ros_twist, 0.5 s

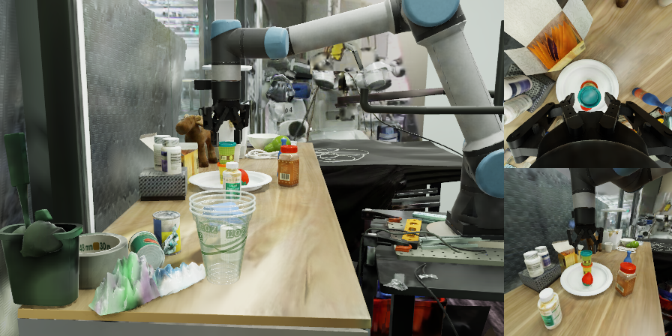R 676 28 117, 0 0 -100, -71 -70 0, 64. Camera 521 1357 307, 7 -98 -19, -100 -7 0

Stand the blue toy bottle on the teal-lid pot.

twist: {linear: {x: -0.060, y: -0.041, z: 0.058}, angular: {x: 0.00, y: 0.00, z: 0.00}}
gripper: {position: 0.070}
